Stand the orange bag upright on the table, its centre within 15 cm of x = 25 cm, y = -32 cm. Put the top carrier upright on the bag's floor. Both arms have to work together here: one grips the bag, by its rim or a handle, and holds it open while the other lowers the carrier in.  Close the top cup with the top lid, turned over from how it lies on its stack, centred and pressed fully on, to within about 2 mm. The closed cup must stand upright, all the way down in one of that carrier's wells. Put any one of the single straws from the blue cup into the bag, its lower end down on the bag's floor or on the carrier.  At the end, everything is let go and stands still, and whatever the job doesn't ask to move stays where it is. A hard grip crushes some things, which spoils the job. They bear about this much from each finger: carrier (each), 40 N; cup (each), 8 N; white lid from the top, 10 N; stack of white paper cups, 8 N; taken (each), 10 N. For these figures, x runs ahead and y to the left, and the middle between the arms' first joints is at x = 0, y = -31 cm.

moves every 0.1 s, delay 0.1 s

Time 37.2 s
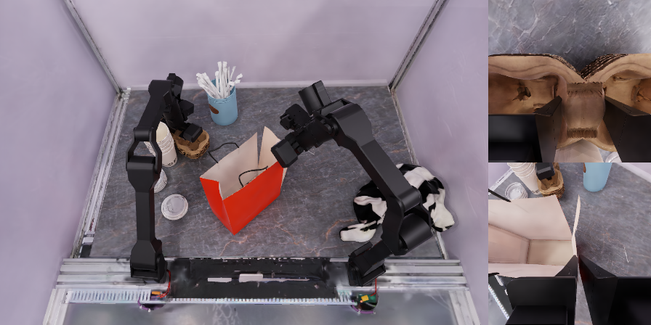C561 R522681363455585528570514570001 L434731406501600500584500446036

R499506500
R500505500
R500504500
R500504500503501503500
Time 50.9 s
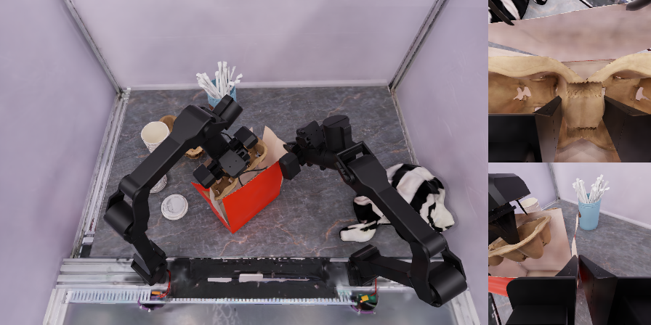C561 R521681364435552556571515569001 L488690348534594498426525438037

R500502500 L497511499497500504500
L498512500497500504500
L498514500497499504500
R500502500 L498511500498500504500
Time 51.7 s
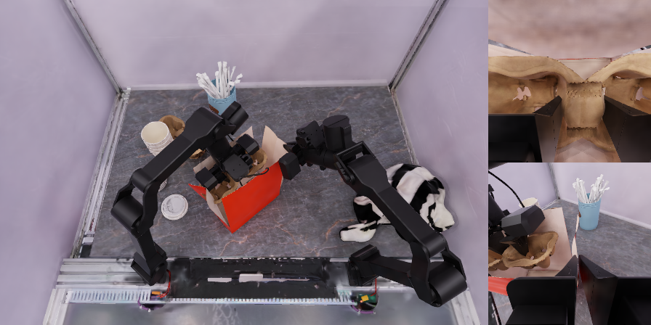C561 R521681363435552556571515569001 L487699348525597491424513437037

R500502500 L501513502499500504500
R500503500 L501510501499500503500
L502510501500500503500
L502513500500499503500
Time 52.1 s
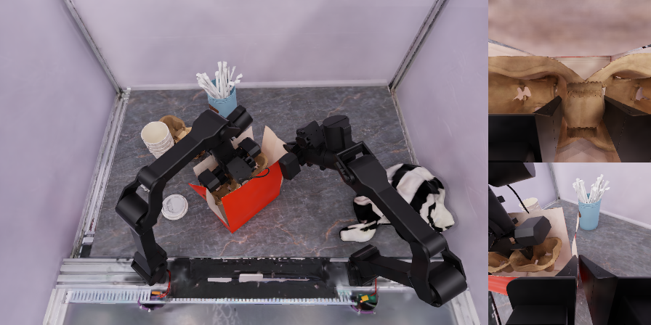C561 R521681363435552556571515569001 L487703348520597490423509436037

R500502499 L501512500500499503500
R500502499 L501512501501500503500
L502513501501500504500
R500502500 L502511500501500503500
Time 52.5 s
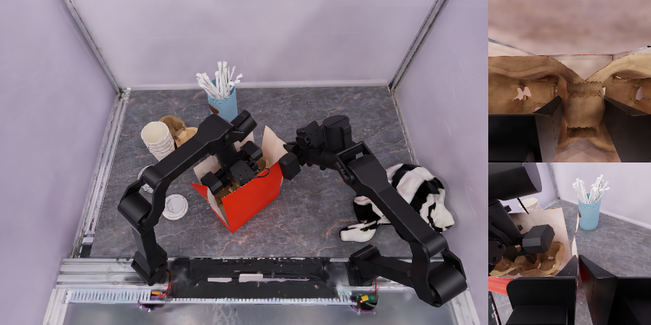C561 R521681363435552556571515569001 L488708348516598490423507436037

R500502500 L502511500500499502500
L502513500500499503500
L501511500
L501511500
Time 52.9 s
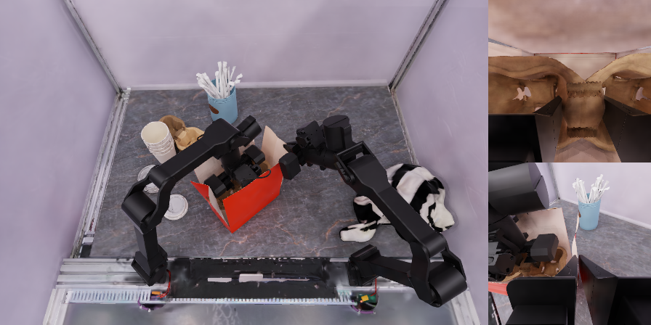C561 R521681364435552556571515569001 L489713348513599491423504436037

R499502499 L501513499500500502500
L501511499
R500502500 L501511500
L501513500500500501500
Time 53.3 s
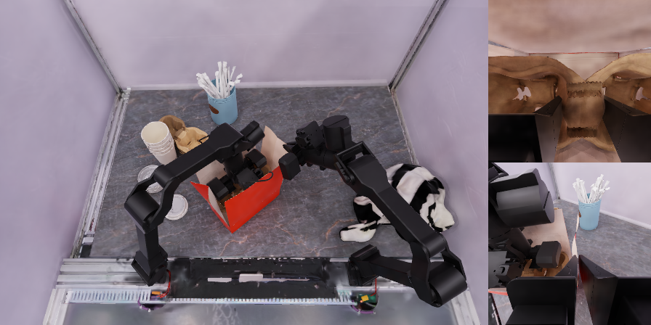C561 R521681363435552556571514569001 L490717348511599491423502436037

L501512500
L500511499499500501500
L500513499
L501512499
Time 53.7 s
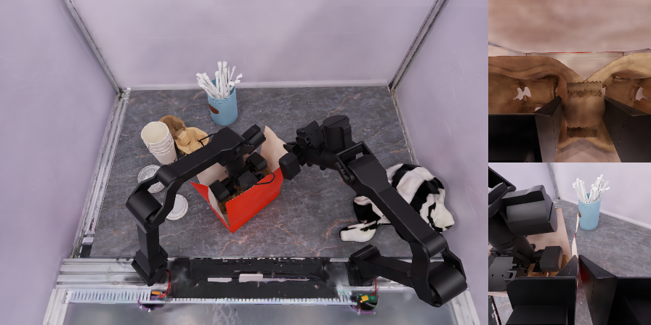C561 R521681363435552556571515569001 L490721347510599490423502436037

L501512500
L501514499
L500512499
L501510499
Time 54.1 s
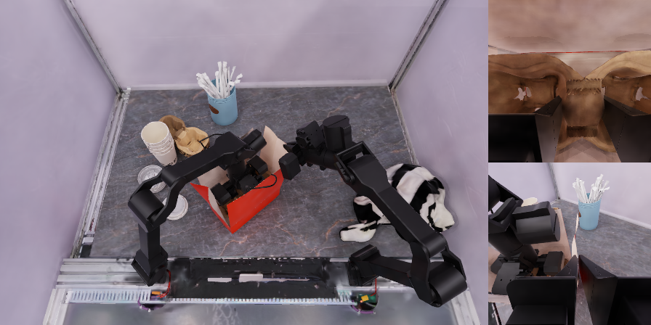C561 R521681363435552556571515569001 L491726347510599490423501436037

L501511499499499500500
L500512498
L501511498497500498500
L502509497497500498500
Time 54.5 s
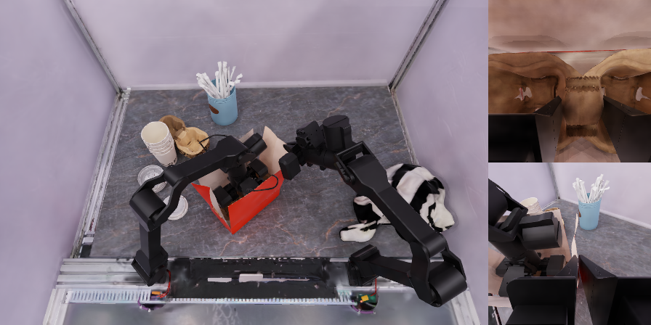C561 R521681363435552555571515569001 L491730347510599489424501436037

L501509497497500498500
L501509497497500498500
L501506498497500498500
L500505498
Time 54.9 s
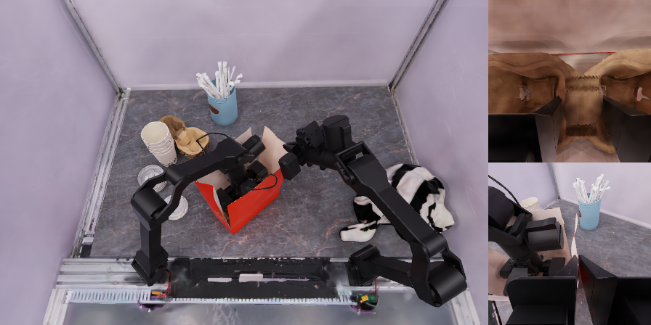C561 R521681363435552555571515569001 L492733346514598486424501435036

L500506498
L500507498499500500500
L501506499
L500506499498500500500
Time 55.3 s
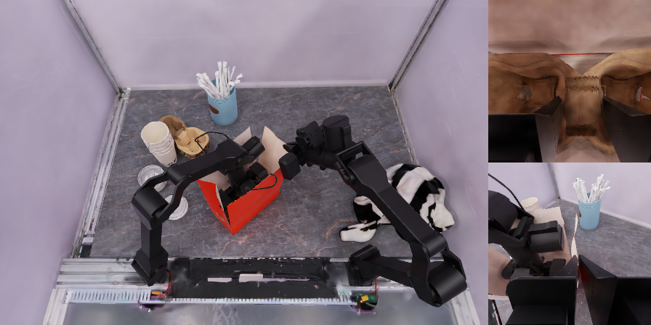C561 R521681363435552555571515569001 L492735346514598485424501435036

L500504499
L500504499
L500506499
L499507498
